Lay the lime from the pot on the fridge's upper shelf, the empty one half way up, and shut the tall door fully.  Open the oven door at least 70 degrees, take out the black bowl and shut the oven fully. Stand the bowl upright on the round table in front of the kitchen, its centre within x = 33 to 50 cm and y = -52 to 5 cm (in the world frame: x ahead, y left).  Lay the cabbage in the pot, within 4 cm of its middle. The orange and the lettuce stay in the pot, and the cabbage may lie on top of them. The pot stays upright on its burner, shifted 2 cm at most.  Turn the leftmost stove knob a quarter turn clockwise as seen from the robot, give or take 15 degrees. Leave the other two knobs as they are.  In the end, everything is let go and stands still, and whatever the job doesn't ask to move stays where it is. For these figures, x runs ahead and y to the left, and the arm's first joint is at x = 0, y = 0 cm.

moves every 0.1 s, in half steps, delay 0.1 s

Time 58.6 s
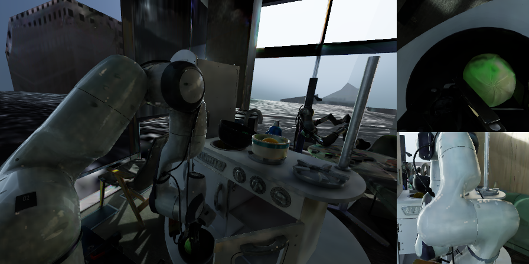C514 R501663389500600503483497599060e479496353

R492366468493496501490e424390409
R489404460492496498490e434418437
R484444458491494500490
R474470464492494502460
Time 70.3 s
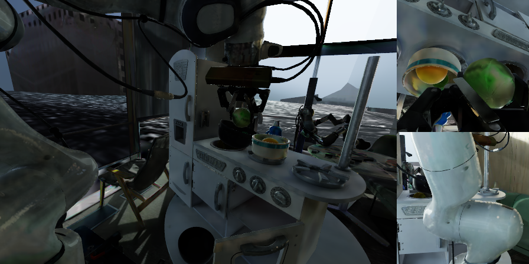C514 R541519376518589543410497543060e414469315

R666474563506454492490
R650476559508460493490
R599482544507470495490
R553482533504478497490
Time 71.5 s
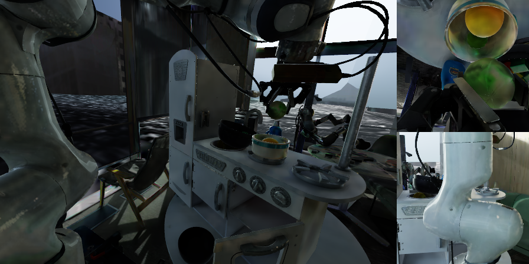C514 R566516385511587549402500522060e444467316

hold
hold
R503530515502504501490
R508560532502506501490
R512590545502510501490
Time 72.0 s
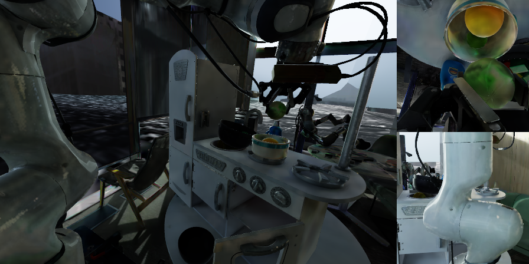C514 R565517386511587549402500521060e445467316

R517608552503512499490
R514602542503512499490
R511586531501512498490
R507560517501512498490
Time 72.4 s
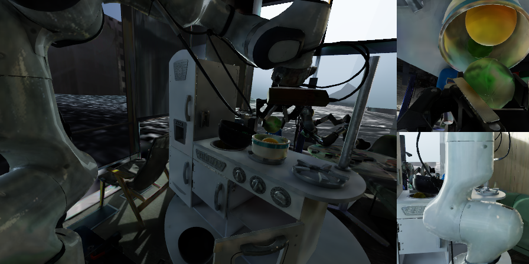C514 R567532393510587549402499522060e449468317

R503542511501510498490
R503524506502510496490
R502514505502510496490
R502508505502508496490
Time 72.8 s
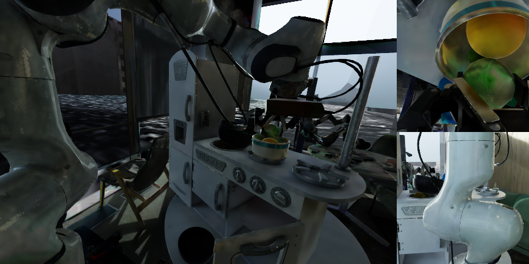C514 R568537393510587548403499523060e450468317

R500506504502508496490
R500506504502508496517
R500506504502508496517
R498504504501508498517
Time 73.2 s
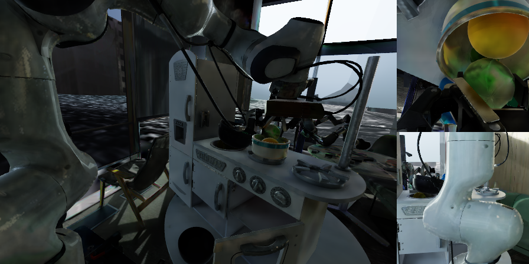C514 R568537394512587549403500524065e450468317

R497502501501506498511
R496498498
R496496495
R496496495
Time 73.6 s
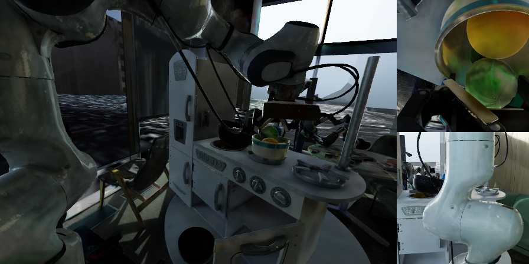C514 R568538395513586549404500526077e449468317

R497498496
hold
hold
hold
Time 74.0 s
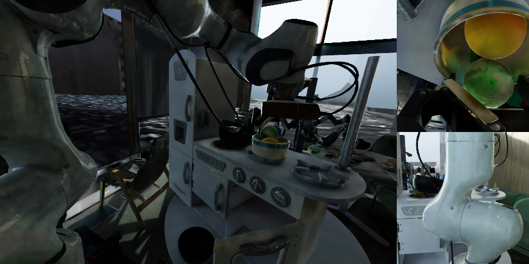C514 R567538394514586548404500527077e448468317

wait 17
R498468487
R494438472
R469408438494504503460
R439390406485510508460
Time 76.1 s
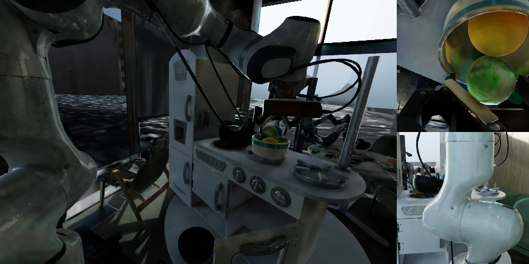C514 R568533392515586549404501527074e445467317

R396428381467524512460
R364476364450536514460
R343528357441542516460
R335562351439546517460
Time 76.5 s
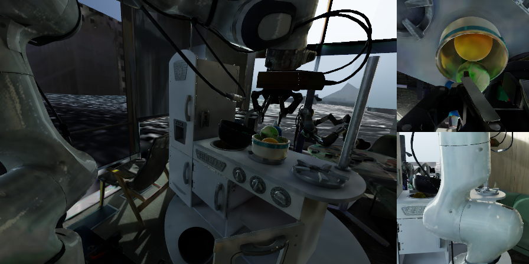C514 R558523379514592537407500536042e435466316

R346588339445546514463
R363602327450544509473e353526503
R387616320463538505482e368530498
R407626317474534502491
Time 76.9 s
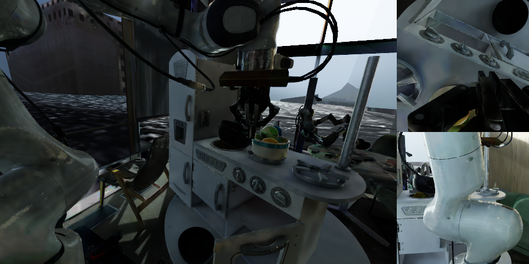C514 R536536358510599510416503554001e415468316

R430632320486526497500
R451638324493522492500
R460640329498516490500
R465640332501512489500
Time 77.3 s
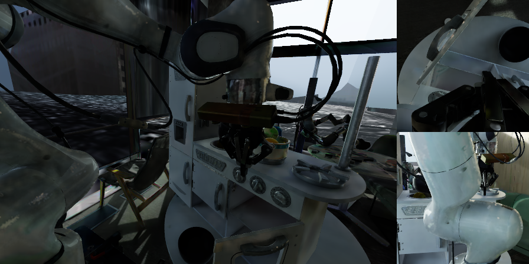C514 R530555335511599508423504564001e406470314

R467622353501510489500
R469606375500508491500
R475566419498504492500
R482532452497500494500e479508498
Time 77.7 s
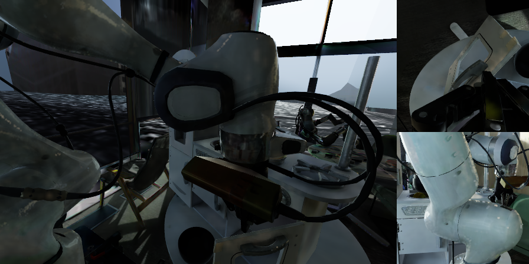C514 R527571318514598510426504568001e403471313

R488510476496498495500e479508498
R491500484496498495500
R489500487495498497500
R489500487495498497500
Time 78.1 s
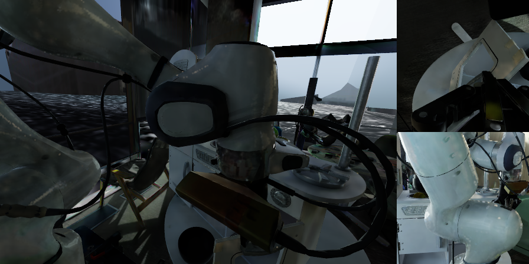C514 R527573315516598511427504568001e403471313

R489502487494498499500
R492502489
R495502493
R497500496
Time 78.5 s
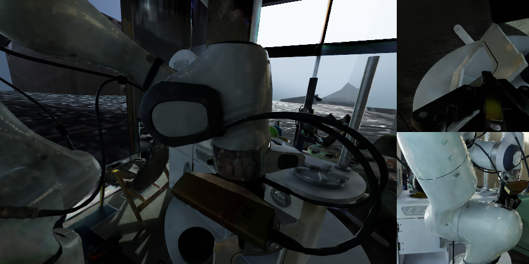C514 R525573314516598509426506567001e401472313

R501500498
hold
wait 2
R498526508
R493550517498502499500
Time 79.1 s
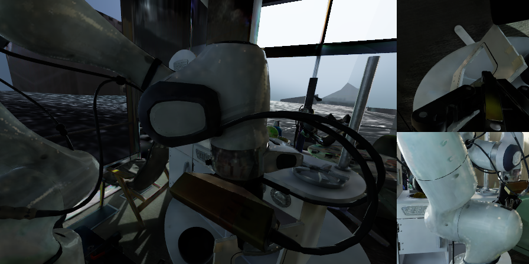C514 R525573313517598508426507567001e401472313

R487574529
R483588541
R478570567498504504500
R475548589498508504500
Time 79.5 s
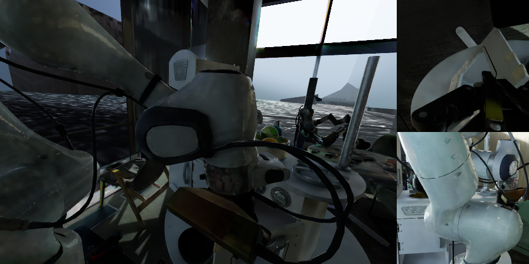C514 R522584316517598506426509566001e402471313

R477524608498514504500
R478508618500516504500
R482504619499518506500
R486500620501520507500
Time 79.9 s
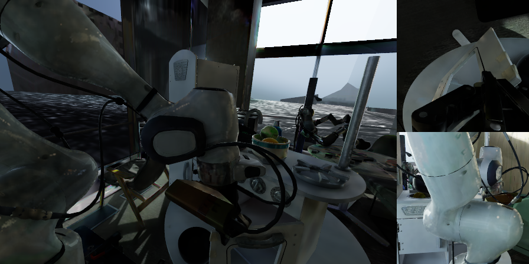C514 R519587329516599502428510569001e403471314

R496498622502520510500
R503498626502520513500
R511504628510518512500
R515512630514518508500
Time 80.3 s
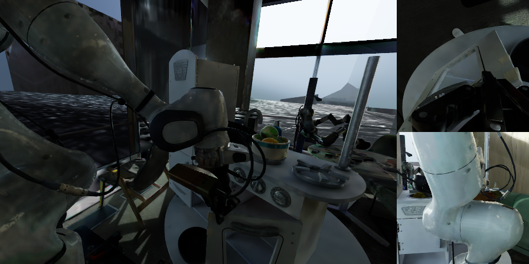C514 R519586344517599498434513574001e405471316

R520524628525516495500
R528536626535516480500
R527544614540514471500
R523550598540512467500
